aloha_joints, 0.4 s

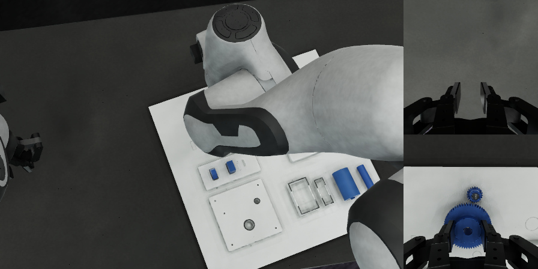R joints 9 23 7 -128 -6 151 -34, 519 -89 52, 0 0 -100, 18 -98 0, 31. L joints 14 -10 -9 -148 -2 139 -48, 430 290 181, 0 0 -100, 18 -98 0, 26. Camera 157 26 1007, 31 -6 -95, -18 -98 0
[0.249, -0.172, -0.159, -2.588, -0.040, 2.418, -0.841, 0.30, 0.159, 0.403, 0.127, -2.242, -0.102, 2.635, -0.597, 0.36]

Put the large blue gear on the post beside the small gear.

[0.249, -0.172, -0.159, -2.588, -0.040, 2.418, -0.841, 0.31, 0.162, 0.426, 0.122, -2.242, -0.109, 2.665, -0.589, 0.00]
